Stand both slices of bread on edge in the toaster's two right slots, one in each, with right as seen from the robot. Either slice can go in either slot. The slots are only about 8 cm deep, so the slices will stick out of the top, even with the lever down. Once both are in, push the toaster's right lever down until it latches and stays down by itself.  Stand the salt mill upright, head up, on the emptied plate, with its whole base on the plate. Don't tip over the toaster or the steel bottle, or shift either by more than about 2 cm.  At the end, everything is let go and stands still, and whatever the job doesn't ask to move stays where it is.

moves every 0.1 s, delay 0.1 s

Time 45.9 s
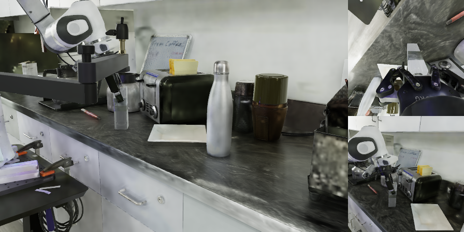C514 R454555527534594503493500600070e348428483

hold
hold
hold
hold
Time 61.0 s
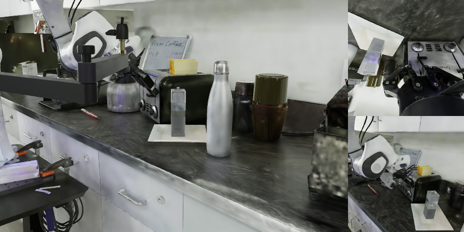C514 R483549534561575527458501591031e373431492

R493524499
R493527499
R493529499
R500500500500500500500
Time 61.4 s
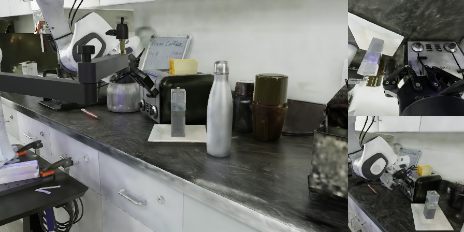C514 R483549534561574528458501591031e373431492

R500500500
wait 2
R497497499
R493495498500502502500
R493495498
R493495498
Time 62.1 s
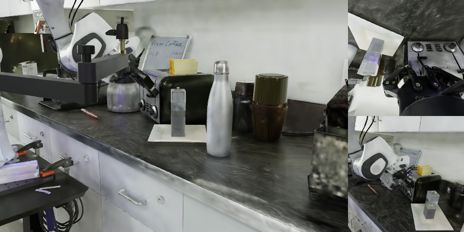C514 R483549534561574527458501591031e373431492

R493497498
R493499498
R493500498
R493500498
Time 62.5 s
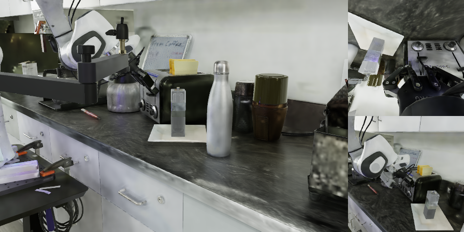C514 R483548534561574527459501591031e372431491

R493501498
R493502498
R493504499
R494503499
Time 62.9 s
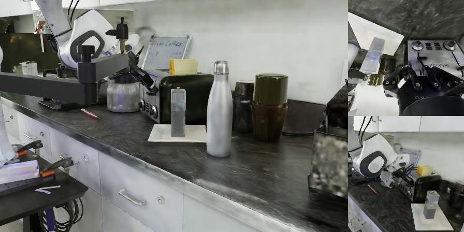C514 R483547534561574527459501591031e371430490

R496503500
R497503500
R498503500
R499503500
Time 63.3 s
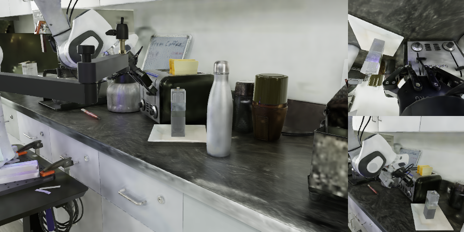C514 R482547533561575527459500591031e370430490

R499502500
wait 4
R501504500
R501507500
R502510500
R502512500
R502514500
